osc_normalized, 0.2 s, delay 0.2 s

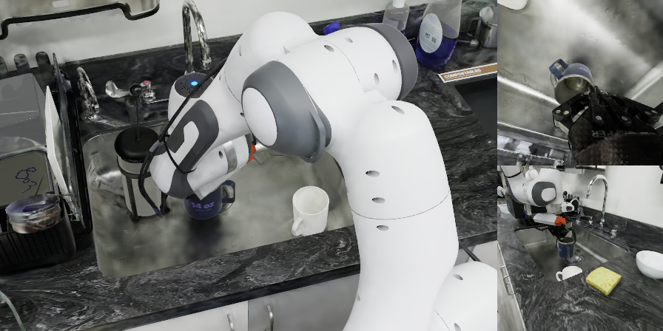R 572 200 -39, 15 7 -99, -49 87 -1, 8. Camera -284 312 1001, 64 -19 -75, -27 -96 1

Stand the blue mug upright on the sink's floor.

[0.000, 0.002, 0.004, 0.000, 0.000, 0.000, 0.99]
